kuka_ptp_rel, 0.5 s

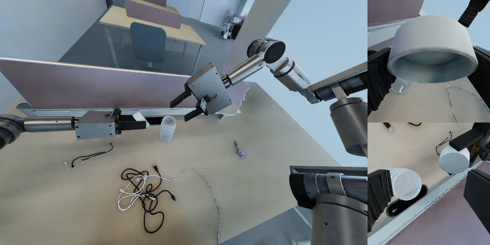R joints 62 30 0 -101 115 66 -95, 608 -132 277, 5 65 -76, 29 72 64, 72. L joints 9 58 -55 -106 -76 41 -10, 629 13 201, 8 -98 -19, -82 -17 55, 68. Base. Head -20 54. Camera 368 -12 547, 54 -33 -78, -26 -94 23

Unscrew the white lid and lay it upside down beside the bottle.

R: PTP_REL {A1 12.05, A2 -7.68, A3 -6.58, A4 -3.95, A5 -0.90, A6 20.01, A7 27.36}
R: GRIP(72.0)
L: PTP_REL {A1 -7.75, A2 1.48, A3 0.77, A4 4.36, A5 0.82, A6 17.39, A7 -48.41}
L: GRIP(62.0)
